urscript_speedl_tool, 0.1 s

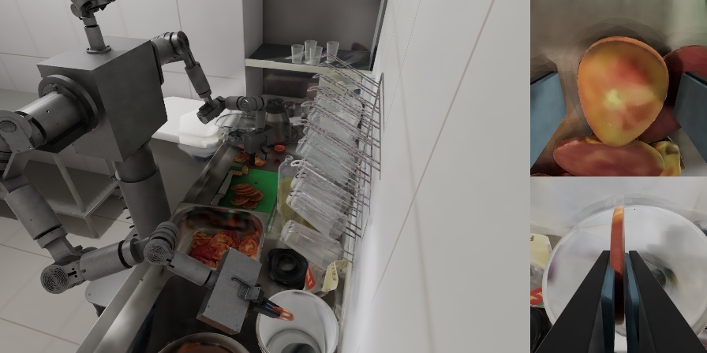R 17 670 363, 83 53 -16, -29 17 -94, 4. L -34 866 1207, -7 100 -7, -66 -10 -75, 70. Camera 888, 0 63 78, 100 0 0

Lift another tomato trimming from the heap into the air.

speedl(in_tool([-0.006, 0.002, 0.010, 0.00, 0.00, 0.00]), a=5) # right
rq_move(255) # right
speedl(in_tool([0.000, 0.000, 0.000, 0.00, 0.00, 0.00]), a=5) # left
rq_move(39) # left
